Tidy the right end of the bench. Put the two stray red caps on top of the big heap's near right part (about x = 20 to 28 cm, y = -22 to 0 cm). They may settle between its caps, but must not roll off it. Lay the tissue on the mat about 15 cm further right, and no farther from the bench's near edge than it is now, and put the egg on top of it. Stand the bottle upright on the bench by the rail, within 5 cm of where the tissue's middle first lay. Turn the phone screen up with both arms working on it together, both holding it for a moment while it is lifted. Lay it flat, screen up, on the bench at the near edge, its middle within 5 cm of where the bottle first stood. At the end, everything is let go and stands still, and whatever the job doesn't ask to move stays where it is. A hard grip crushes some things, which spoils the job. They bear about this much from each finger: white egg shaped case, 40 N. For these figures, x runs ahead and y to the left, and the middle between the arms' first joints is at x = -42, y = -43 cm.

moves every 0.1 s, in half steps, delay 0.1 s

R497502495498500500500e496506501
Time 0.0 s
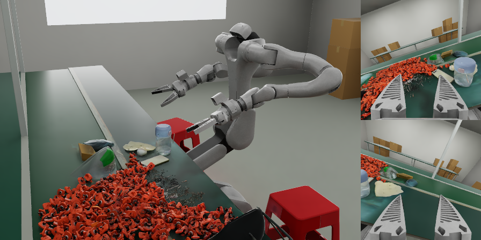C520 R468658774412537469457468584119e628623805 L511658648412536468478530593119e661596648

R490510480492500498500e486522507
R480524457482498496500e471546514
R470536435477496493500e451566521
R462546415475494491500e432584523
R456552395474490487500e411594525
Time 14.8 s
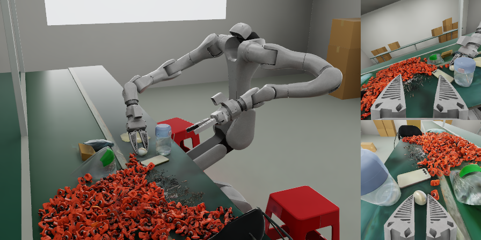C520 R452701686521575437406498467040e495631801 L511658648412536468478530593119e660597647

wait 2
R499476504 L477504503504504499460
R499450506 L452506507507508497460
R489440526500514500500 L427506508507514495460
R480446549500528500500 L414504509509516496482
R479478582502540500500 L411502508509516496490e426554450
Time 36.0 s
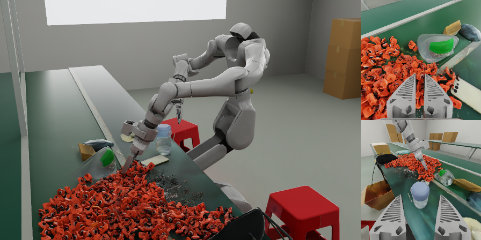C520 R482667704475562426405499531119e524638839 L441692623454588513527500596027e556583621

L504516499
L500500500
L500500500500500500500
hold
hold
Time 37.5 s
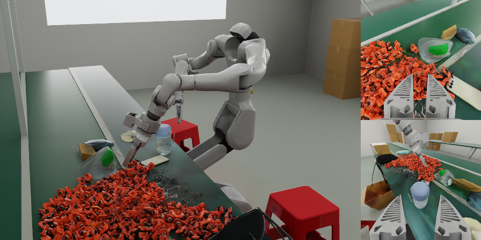C520 R482667704475562426405499531119e524638838 L444683621454588513527500596045e561579619

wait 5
R495516483
R491530463
R486532456
R482528458e483516464
R485526462e482510470
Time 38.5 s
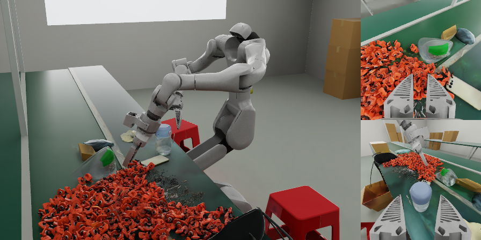C520 R482675697476563426405499531119e523642833 L444683621454588513527500596045e561579619

R481516465
R488506479500500502494
R496498489500500500494
R498498498500500500488
R502502500500500500488
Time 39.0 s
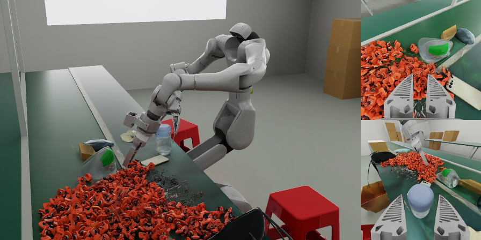C520 R479676692474562426405499531108e521644829 L444683621454588513527500596045e561579619

R502502500500498500488
R502502500500498500488
R500500500500500500488
R498498500500500500488
R500500500500500500488
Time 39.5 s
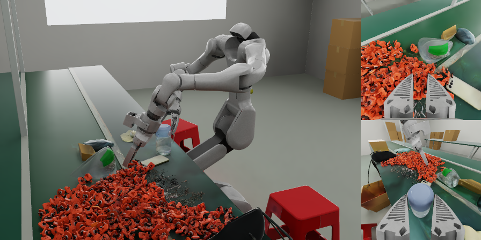C520 R479677693475562426405498531084e521643829 L444683621454588513527500596045e561579619

R502500498500500500488
R502500498500500500488
R502500500500500500494
R500500500500500500494
R500500500500500500494
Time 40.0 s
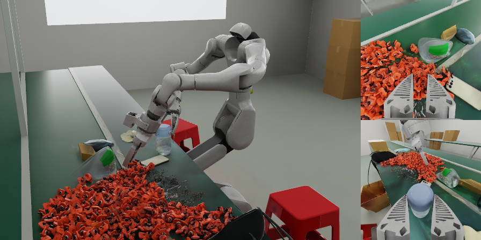C520 R479677693475562426405498531083e520643828 L444683621454588513527500596045e561579619

R500500500500500500504
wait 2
R498476502
R498450502
R454450513500510502500
R421470525499516504500
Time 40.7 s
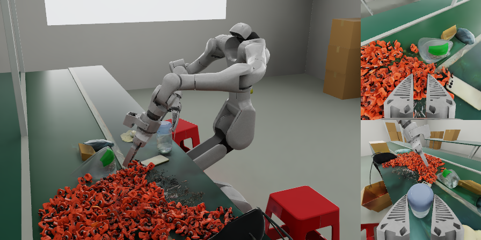C520 R478671693474562426405499533083e518642828 L444683621454588513527500596045e561579619

R403490535500520502500e483474521
R399498537500522500500e485474523
R392498539500524502500
R396500538500524502500
R399498535498522502500
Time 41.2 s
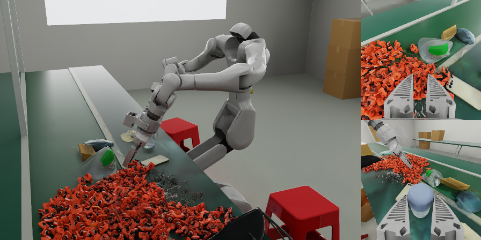C520 R454671703461563433413499549083e515639829 L444683621454588513527500596045e561579619

R408500532498520502500
R437510520500514502500
R463524511500508502500
R485524501
R498524500
